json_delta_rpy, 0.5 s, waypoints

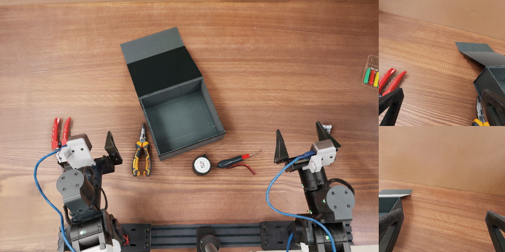R 239 -217 203, 98 17 2, 17 -98 6, 95. L 240 291 140, 93 10 -34, 16 -97 16, 91. Camera 30 57 935, 29 -2 -96, -2 -100 1

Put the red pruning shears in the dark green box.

{"left": {"position": {"x": 21.4, "y": 79.6, "z": -30.0}, "rotation": {"roll": -0.4, "pitch": 36.4, "yaw": -11.5}, "grip": 0.80}}
